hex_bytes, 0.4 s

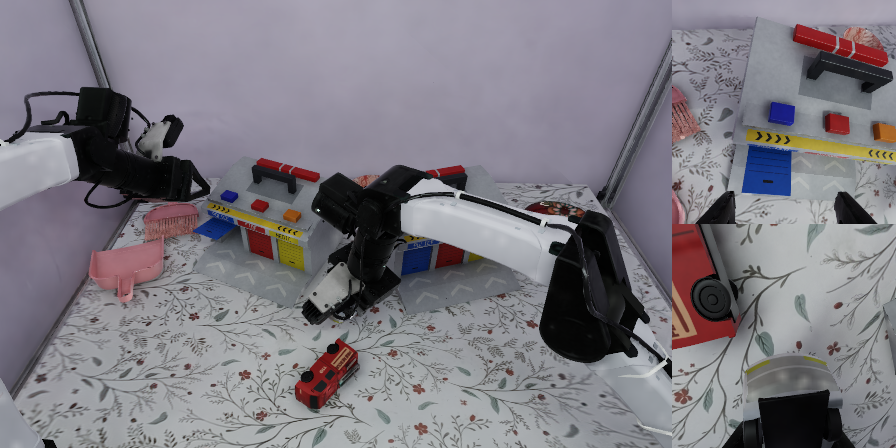R 24 580 498, -17 98 13, -65 -21 73, 38. L -258 453 640, 43 68 59, 90 -27 -35, 58. Camera 657, -1 64 77, 100 1 0

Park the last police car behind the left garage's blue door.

B51CB87852959E0945FFF6D68036EE64163D323206
